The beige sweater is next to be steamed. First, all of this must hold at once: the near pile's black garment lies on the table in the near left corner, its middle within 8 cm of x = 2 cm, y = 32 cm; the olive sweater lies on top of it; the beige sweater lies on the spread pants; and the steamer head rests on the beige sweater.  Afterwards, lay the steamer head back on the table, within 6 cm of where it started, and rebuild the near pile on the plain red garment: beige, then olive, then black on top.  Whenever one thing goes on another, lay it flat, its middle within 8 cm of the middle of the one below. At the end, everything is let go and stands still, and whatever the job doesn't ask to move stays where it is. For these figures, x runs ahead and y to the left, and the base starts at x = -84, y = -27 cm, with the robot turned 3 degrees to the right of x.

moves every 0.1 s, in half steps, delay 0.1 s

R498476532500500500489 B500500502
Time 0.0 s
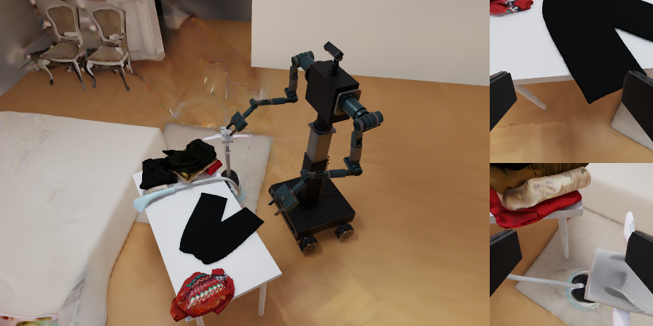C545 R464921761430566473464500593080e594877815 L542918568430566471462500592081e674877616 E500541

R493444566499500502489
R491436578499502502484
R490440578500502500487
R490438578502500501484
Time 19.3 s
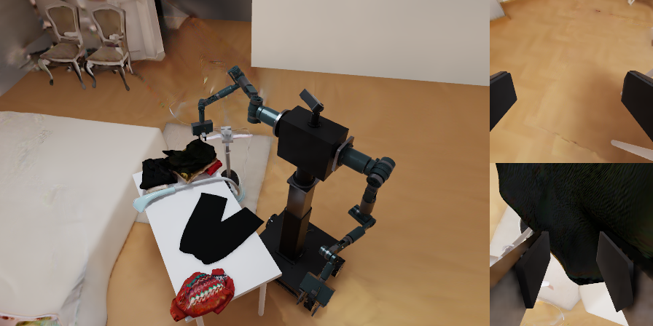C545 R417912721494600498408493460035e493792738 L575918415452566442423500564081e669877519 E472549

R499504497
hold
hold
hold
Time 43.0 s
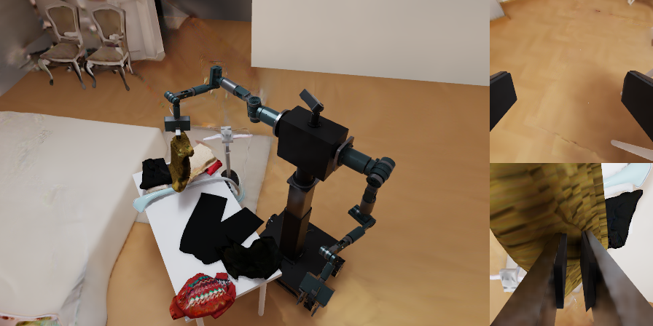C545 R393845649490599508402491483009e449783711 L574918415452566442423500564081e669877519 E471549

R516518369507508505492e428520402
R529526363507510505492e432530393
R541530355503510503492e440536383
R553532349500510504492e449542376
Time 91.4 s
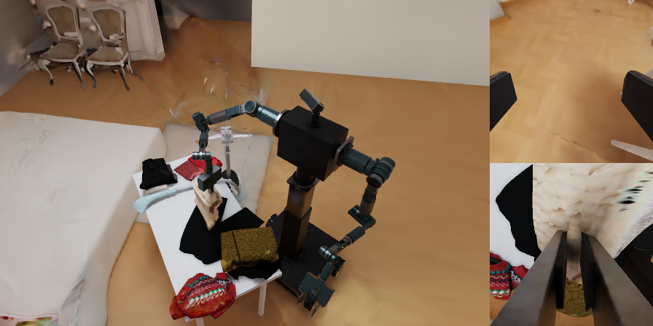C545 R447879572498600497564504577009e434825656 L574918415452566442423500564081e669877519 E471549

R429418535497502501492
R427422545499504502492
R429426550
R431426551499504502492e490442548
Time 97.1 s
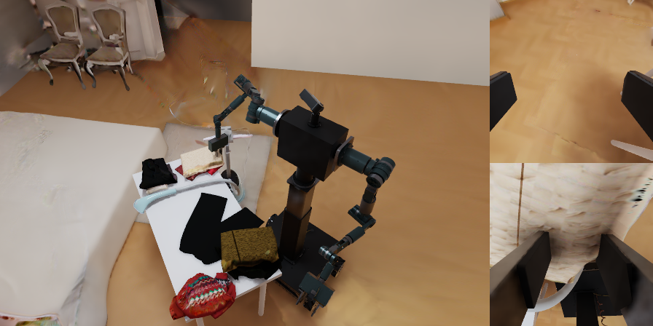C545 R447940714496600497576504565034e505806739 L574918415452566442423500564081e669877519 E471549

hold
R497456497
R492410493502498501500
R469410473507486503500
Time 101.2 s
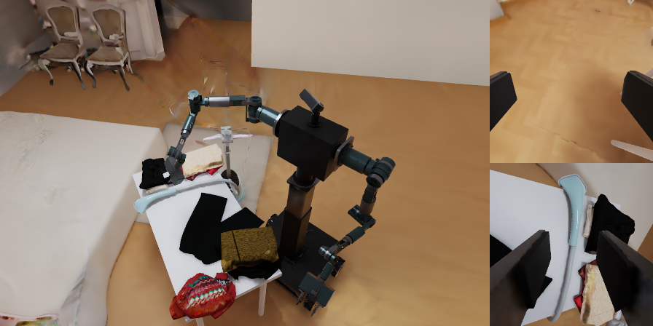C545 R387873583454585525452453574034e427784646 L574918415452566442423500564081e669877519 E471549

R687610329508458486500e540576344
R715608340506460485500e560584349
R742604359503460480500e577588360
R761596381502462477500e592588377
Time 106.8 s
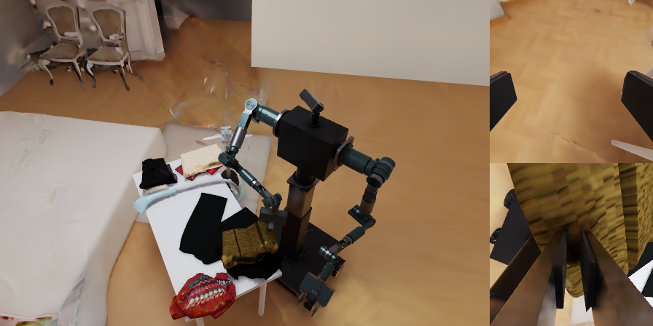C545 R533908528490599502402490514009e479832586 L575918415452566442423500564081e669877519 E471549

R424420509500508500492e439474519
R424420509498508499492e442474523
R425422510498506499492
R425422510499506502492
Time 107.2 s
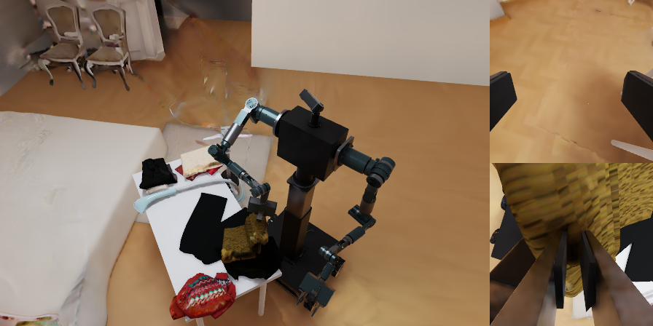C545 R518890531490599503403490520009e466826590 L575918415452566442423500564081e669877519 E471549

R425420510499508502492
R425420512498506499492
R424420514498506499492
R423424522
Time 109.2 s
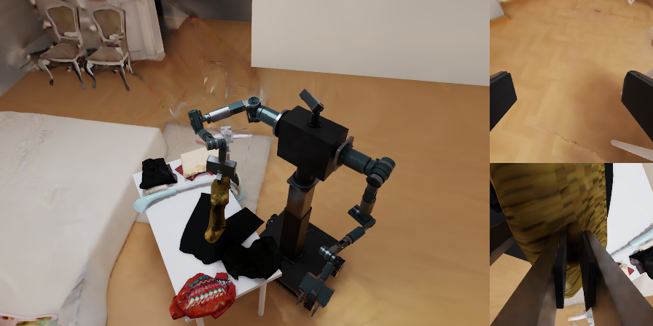C545 R464840556489599503403488522009e432799622 L574918415452566442423500564081e669877519 E471549

R423500533504494506492e481474555
R409498542504494506492e478470569
R398496555506496507492e480466580
R388494569506494507492e484464592
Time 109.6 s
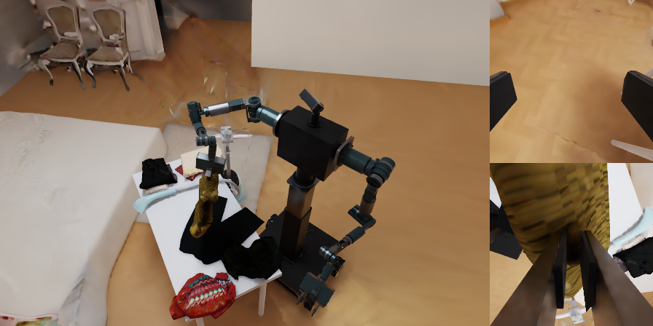C545 R447840564484599506403484516009e428793635 L574918415452566442423500564081e669877519 E471549

R384494580506494507492e489464603
R383492594507494505492e496464610
R384492608507494505492e504468617
R387494622506496502492e515472622
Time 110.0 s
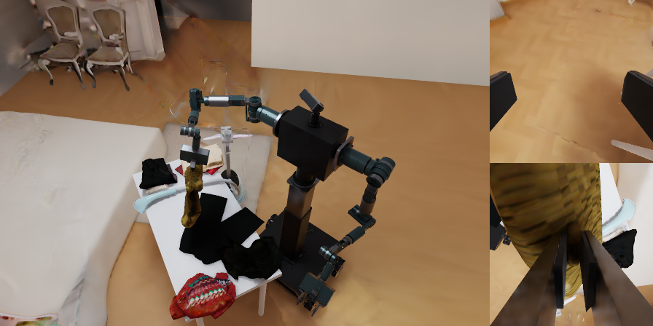C545 R422839582480598510403479509009e427785657 L575918415452566442423500564081e669877519 E471549

R396496631504496500492e525478625
R402498643503496499492e535486627
R418504646501496496492e545492622
R432510654501496496492e555500620
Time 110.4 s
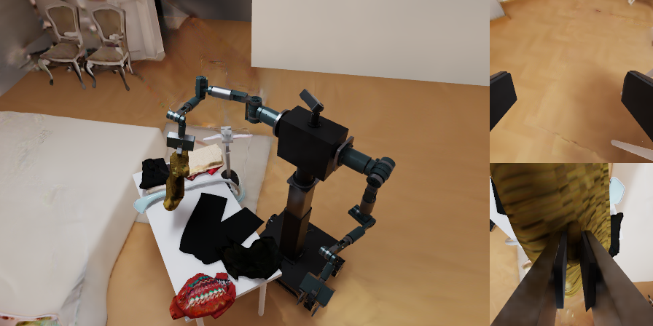C545 R400839610480597511402480503009e432781683 L575918415452566442423500564081e669877519 E471549

R447518653500496496492e561508614
R463524646498496495492e566516602
R475530643496496494492e570522596
R488536632494496493492e571526583
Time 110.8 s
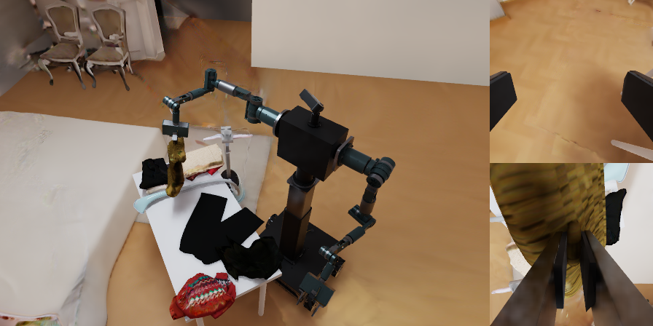C545 R390843641483598510401483498009e445783706 L575918415452566442423500564081e669877519 E471549

R500540618494496493492e568528569
R507542604494496493492e565530559
R512540586493496495492e557530547
R514536570493496495492e551528539
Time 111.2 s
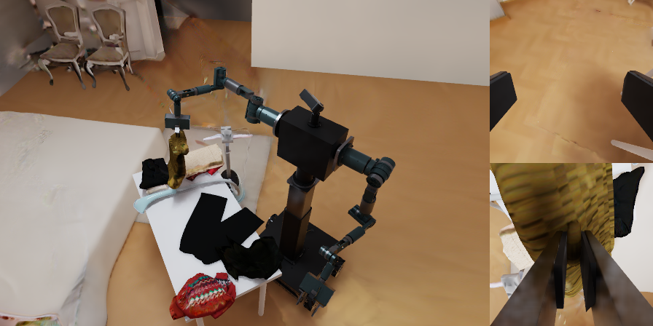C545 R390851665488599504401488494009e459788721 L575918415452566442423500564081e669877519 E471549

R515530555495498496492e541522528
R511524538496498499492e531518520
R507514522e519510512
R503504508e507504505
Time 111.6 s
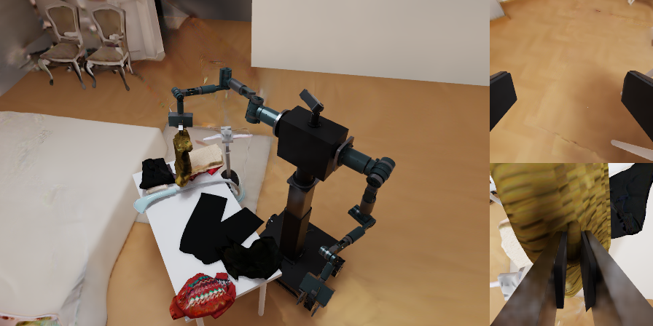C545 R393857676490599501401490492009e467793726 L574918415452566442423500564081e669877519 E471549

hold
hold
hold
hold
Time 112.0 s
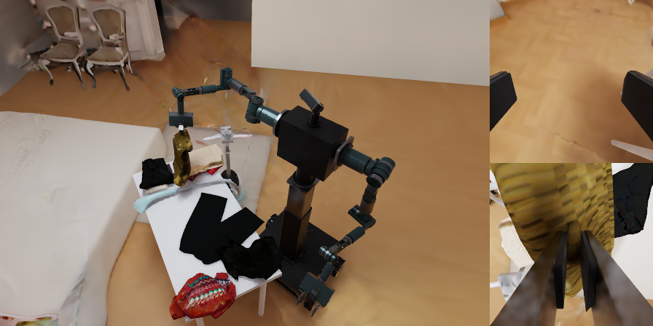C545 R393857676490599501401490492009e468793727 L574918415452566442423500564081e669877519 E471549

hold
R501512513e509504505
R507540543500504500492e532514517
R522576583499506502492e563528531
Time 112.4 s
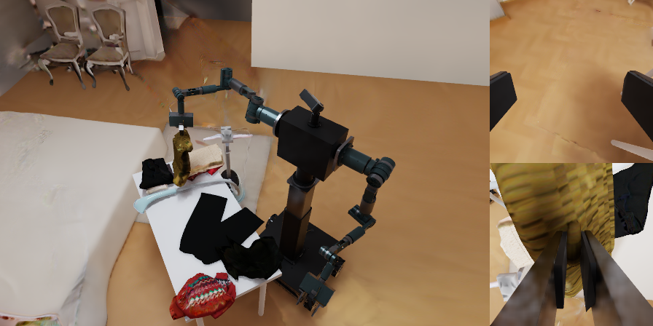C545 R393859678489599500401489492009e470794728 L575918415452566442423500564081e669877519 E471549

R542610615499508502492e594538540
R569636632500510500492e613546540
R595654636501508498492e630550531
R625662626501506498492e639550522
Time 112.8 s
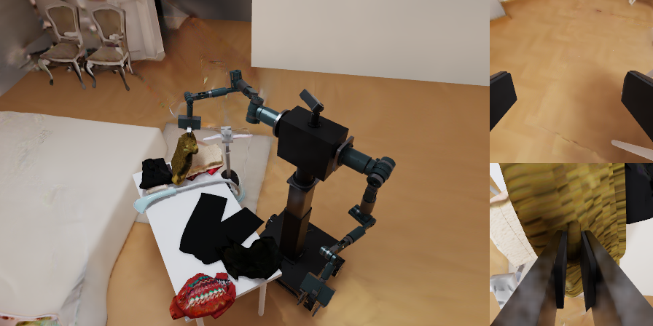C545 R402884702487599501401487497009e489802735 L576918415452566442423500563081e669877520 E471549

R646660604499506497492e643548508
R651646574500504496492e628542496
R640624548e609534489
R617594526498500495492e585526486
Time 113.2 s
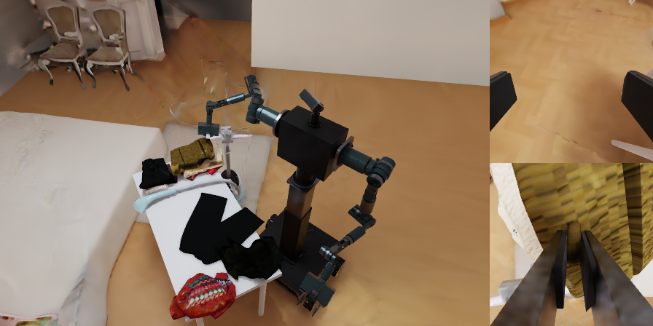C545 R431916722488599501401488498009e516811737 L575918415452566442423500563081e669877519 E471549

R573554511e549516489
R528520505e521506495
R506504500
hold
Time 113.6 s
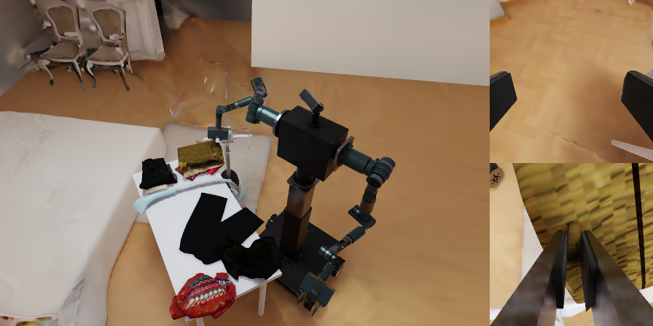C545 R444926725490600500400490498009e527814735 L575918415452566442423500564081e669877519 E471549

hold
hold
R502500501500500500526
R502500501500500500526
R500500500500500500512
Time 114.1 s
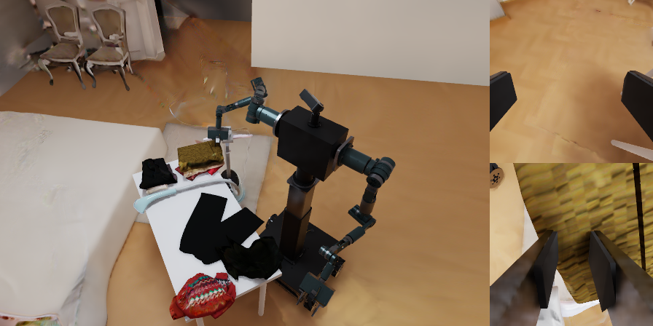C545 R444926725490600500400490499028e527814735 L575918415452566442423500564081e669877519 E471549

hold
hold
hold
R493454502
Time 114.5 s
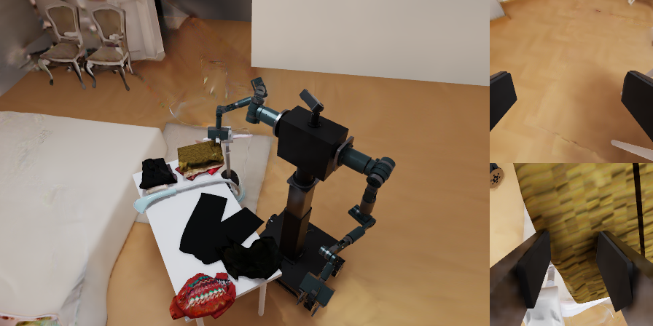C545 R444926725490600500400490499034e527813735 L575918415452566442423500564081e669877519 E471549

R487406501502502501500
R455410511509502504500
R420426514515500506500
R410436512517502506500
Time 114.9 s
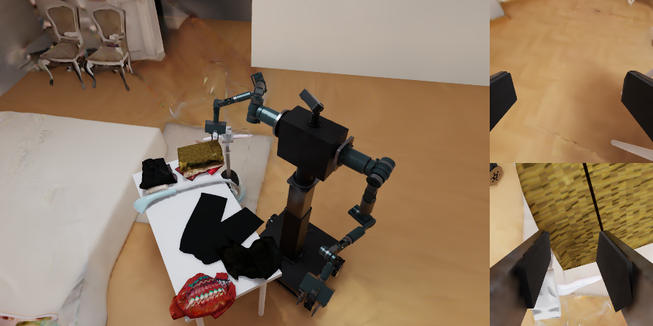C545 R438910726489599504401489500034e524806737 L574918415452566442423500564081e669877519 E471549

R405436509517502506500
R405436509515500506500
R402438510515500506500
R404440510515502506500
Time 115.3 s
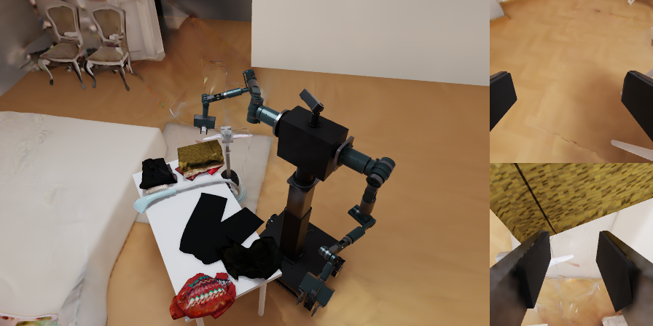C545 R418896729485597516401485500034e509802739 L574918415452566442423500564081e669877519 E471549

R403438508517502506500
R445464503509500504500
R486492497
hold
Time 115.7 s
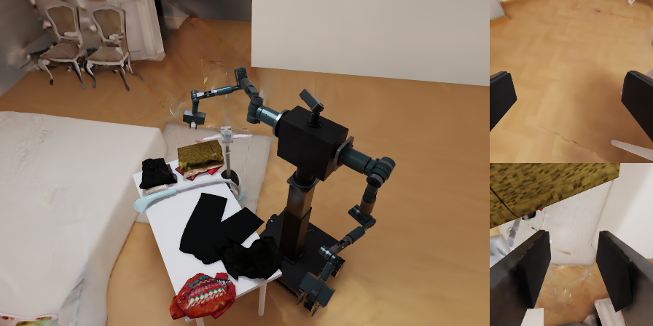C545 R402886729481595525402481499034e495798737 L575918415452566442423500564081e669877519 E471549

hold
hold
R494498498e494498500
R475490488503500503500e474488494
R451480472507500505500e449478489
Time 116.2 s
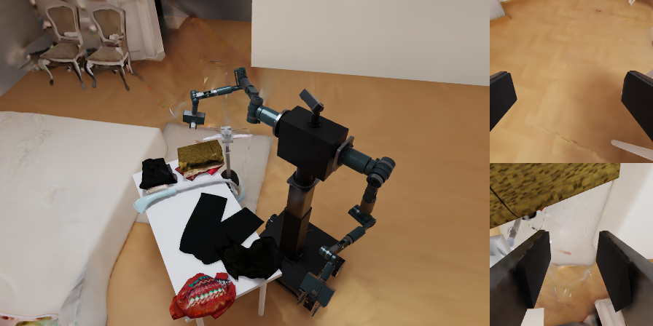C545 R401886729481595525402481499034e493797737 L575918415452566442423500563081e669877519 E471549

R431474452507500505500e424470479
R413470430508500507500e405462468
R404468410509500510500e389458453
R400474385508498512500e381460437
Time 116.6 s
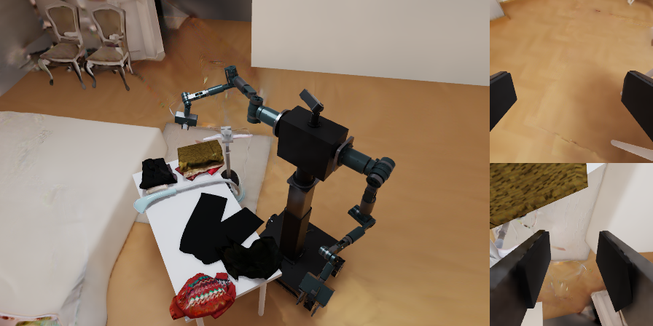C545 R386880718477592531403476499034e477791731 L574918415452566442423500564081e669877519 E471549

R403484360506496511500e375464418
R412492332506496511500e372470398
R431506317505496510500e380480382
R450524299502494507500e390492368
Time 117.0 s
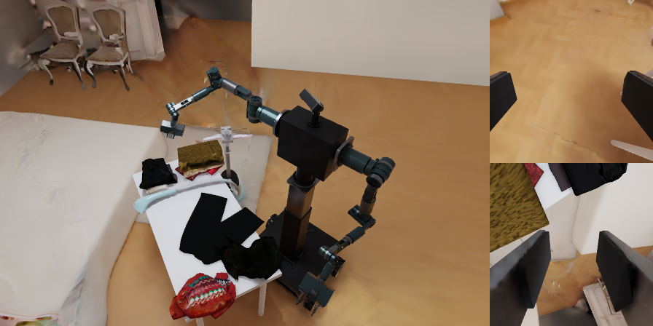C545 R366877687468588535406467498034e451784713 L574918415452566442423500564081e669877519 E471549

R470534294499494508500e405500361
R493542300499494508500e424508362
R513548304498494506500e439518361
R530552325497494503500e458522375
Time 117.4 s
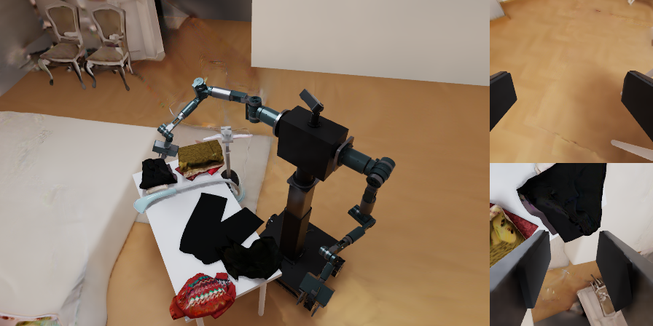C545 R361884644462586533408461496034e433784685 L574918415452566442423500564081e669877519 E471549

R540552346495494502500e472524389
R539544376496496500500e483522410
R535534409496496499500e492518433
R523520451e497510464
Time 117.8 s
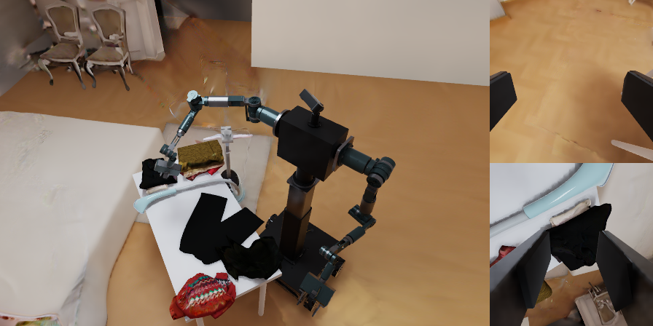C545 R369894614460587529409460494034e426789663 L575918415452566442423500563081e669877519 E471549

R510506480e499504487
hold
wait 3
R504504491e500502494
R518516464497500501500e500510472
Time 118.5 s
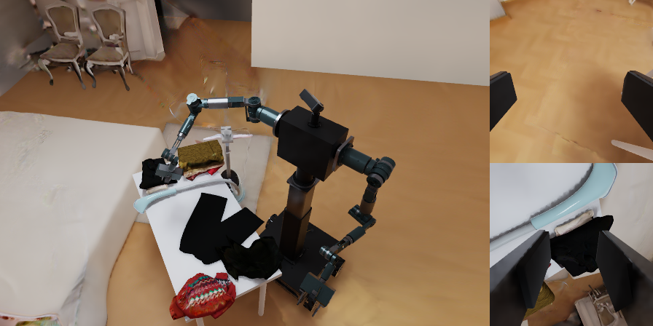C545 R371896609460587528409460494034e426790657 L575918415452566442423500563081e669877519 E471549

R540530430e499518446
R564544396496498500500e503528420
R590558367492496499500e509536398
R621570351491496495500e522544382
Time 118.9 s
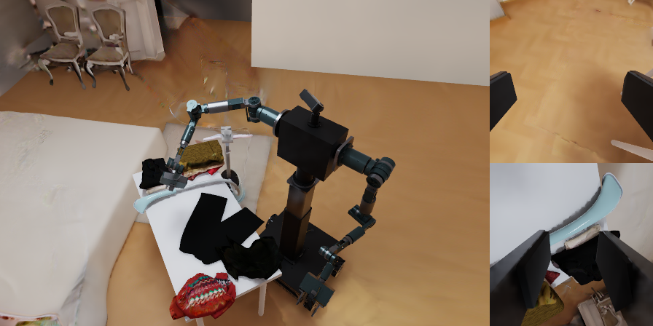C545 R381903593459588525409459496034e427795645 L574918415452566442423500564081e669877519 E471549

R653578340490496494500e535554370
R688584332488496493500e553562362
R721584340487498489500e572566363
R752578350486498486500e589566367
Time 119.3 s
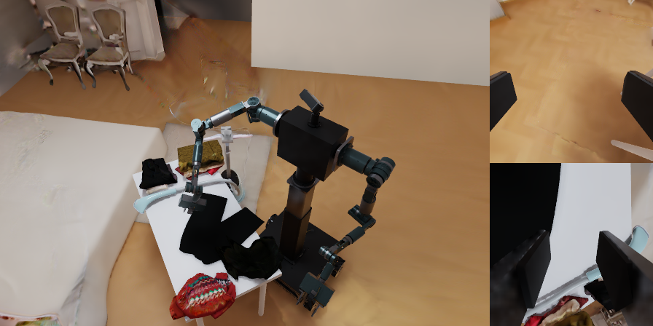C545 R416920559463591517407463498034e436806618 L574918415452566442423500564081e669877519 E471549

R769568372487500484500e604562379
R786554389487500482500e617558389
R785538416488502481500e621550407
R781522436489502479500e624540423
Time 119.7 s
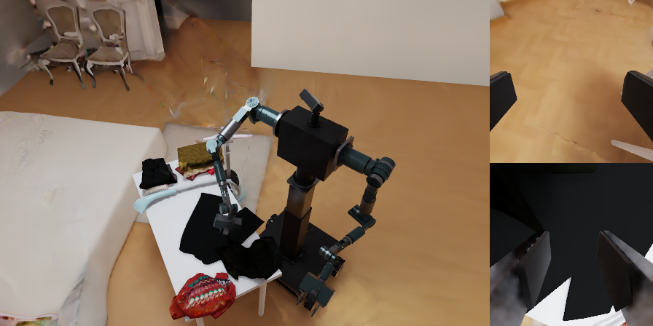C545 R474933532475596508403474504034e459819593 L574918415452566442423500564081e669877519 E471549

R761506456490502481500e618530438
R728496474494502483500e608522453
R687490486496502483500e589514468
R640486493496502488500e566508478
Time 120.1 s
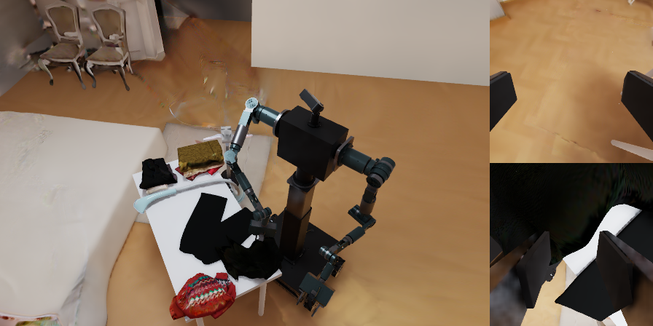C545 R525934524488599502401488508034e482825580 L574918415452566442423500564081e669877519 E471549

R580490498498500495500e538504489
R530496499e517502496
R506500500
hold
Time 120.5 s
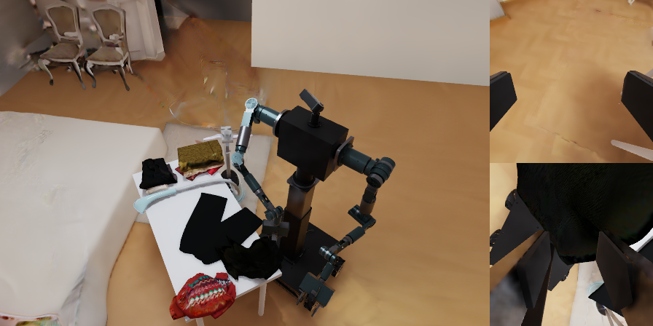C545 R541933523493600500401493509034e490826578 L574918415452566442423500564081e669877519 E471549

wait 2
R503508493498500499500e505512504
R507528481497502497500e518538513
R509552482e535562526
R506570496501504498500e545572534
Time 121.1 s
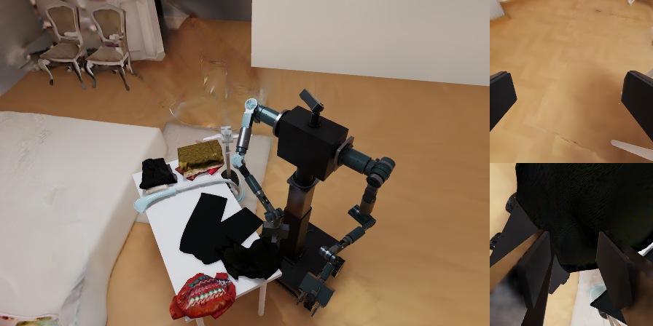C545 R540937520493600499401493510034e493831580 L574918415452566442423500564081e669877519 E471549

R498576516504504501500e542564535
R502554522e529542524
R503522514e509516510
R500504504
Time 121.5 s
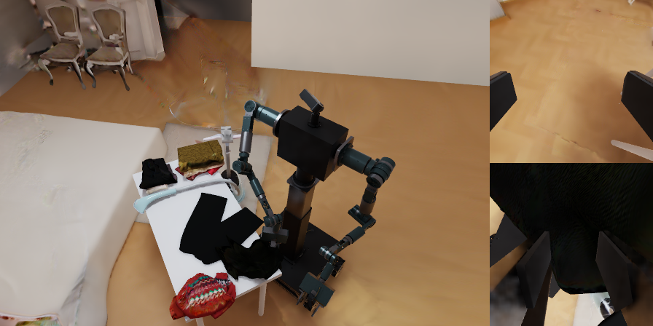C545 R541949523493600501401493511034e500842586 L575918415452566442423500564081e669877519 E471549

hold
hold
hold
hold
R500504500
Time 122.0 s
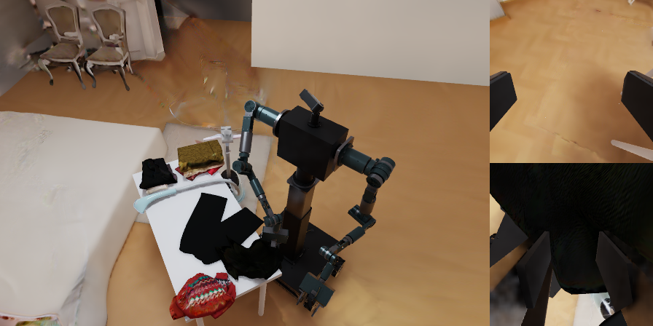C545 R541950523493600501401493511034e500843586 L575918415452566442423500564081e669877519 E471549

R500508500
R500508500
R500508500
R500508500
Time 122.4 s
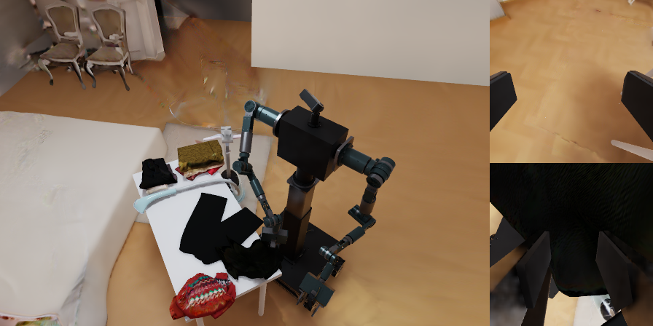C545 R540951523493600501401493512034e501843586 L575918415452566442423500564081e669877519 E471549

R500500500
R500500500
hold
hold
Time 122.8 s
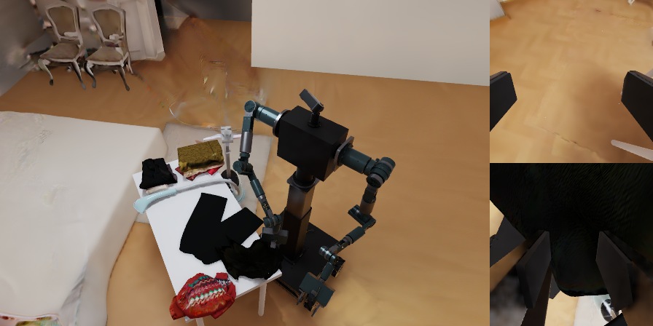C545 R541951522493600500401493512034e501843586 L575918415452566442423500564081e669877519 E471549

hold
R500500500500500500466
R500500500500500500466
R500502500500500500488
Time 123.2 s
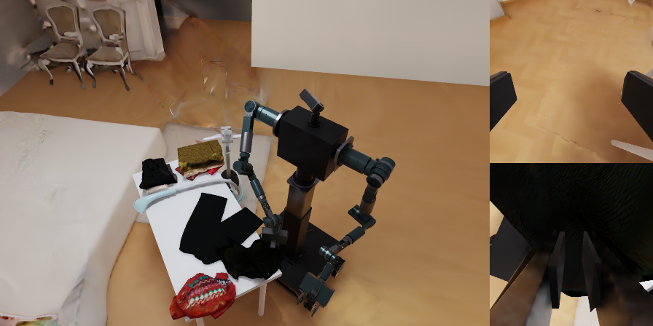C545 R541951522493600500401493512011e501843586 L575918415452566442423500564081e669877519 E471549

R500500500500500500492
R500500500500500500492
R500502500500500500492
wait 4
R494452500
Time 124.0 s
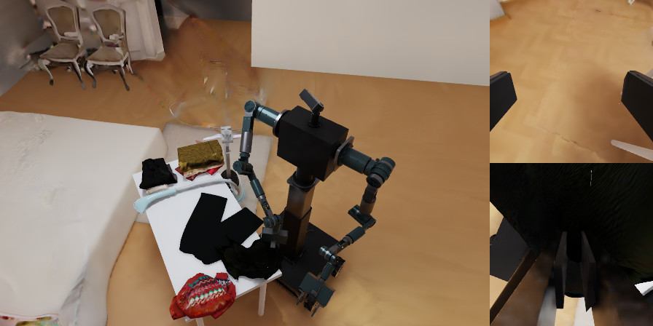C545 R540951522493600500401493511009e500842586 L575918415452566442423500564081e669877519 E471549

R487406501
R479394498
R470396499498502499492
R453402499499504502492
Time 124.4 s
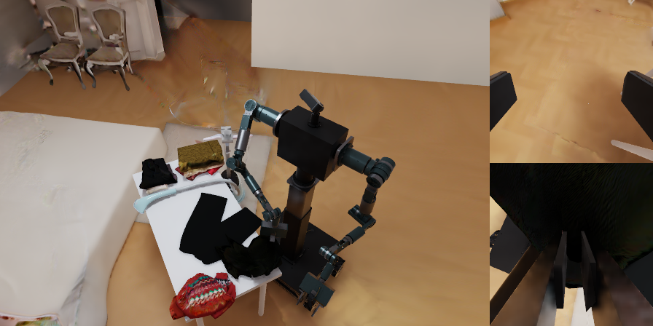C545 R538933524493600501401493511009e489838586 L575918415452566442423500564081e669877519 E471549

R442406501499506502492e438476511
R435412503500506500492e435478518
R435416503500506500492
R428416503497508501492
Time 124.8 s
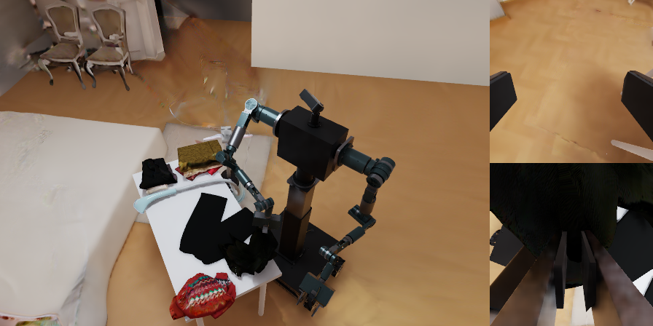C545 R526913525493600502401493514009e476832588 L575918415452566442423500564081e669877519 E471549

R428414504498508499492
R430414503500506500492
R431414501499506502492
R430414503499506502492
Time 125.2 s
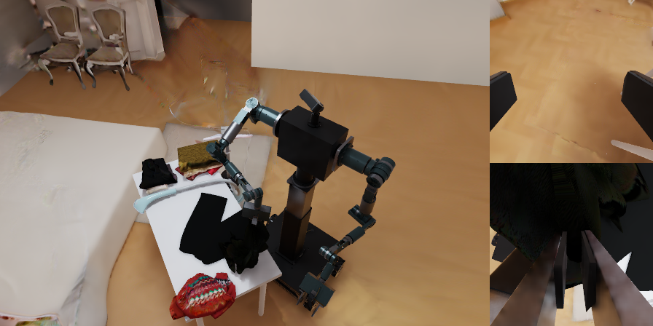C545 R511895526493600502402493519009e463823591 L575918415452566442423500564081e669877519 E471549

R432414504500506500492
R431416508498506499492
R429416511
R426422521
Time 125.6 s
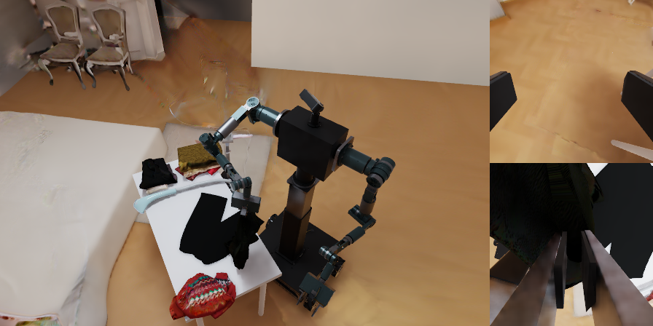C545 R497876528493600502403493523009e453814595 L575918415452566442423500564081e669877519 E471549

R424426526499498502492
R421432534499494502492
R421434538500494500492
R420434540500494500492
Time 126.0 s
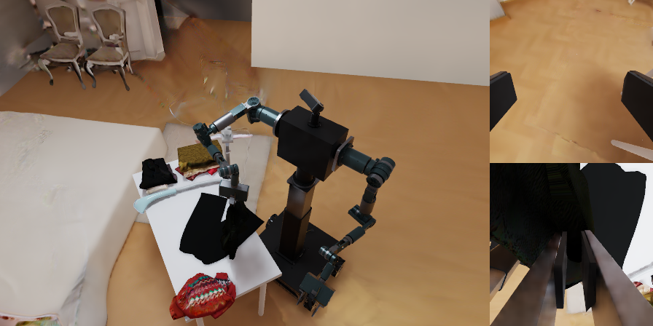C545 R481861534493600502402493520009e443805604 L575918415452566442423500564081e669877519 E471549

R418434541497494501492
R422436541497494501492
R422436541500492500492
R420434542500492500492
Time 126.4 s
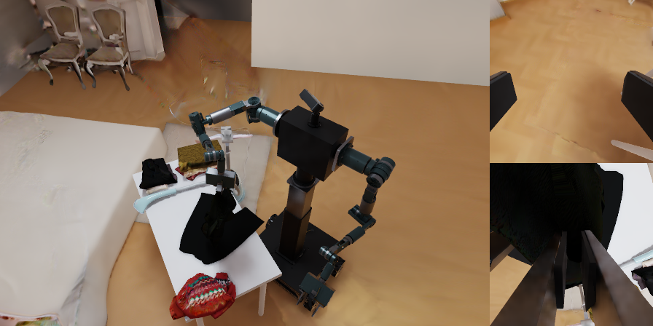C545 R464847544493600502401493514009e435798616 L575918415452566442423500564081e669877519 E471549

R420434540499494502492
R455464523
R490490505
hold
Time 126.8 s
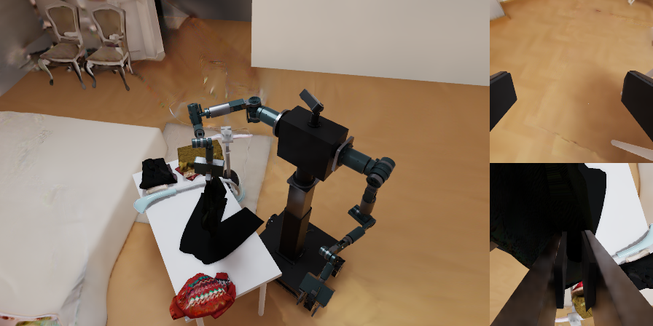C545 R452836551492600502401492511009e431792625 L574918415452566442423500564081e669877519 E471549

hold
hold
R496500500e499500502
R483500504e496496509
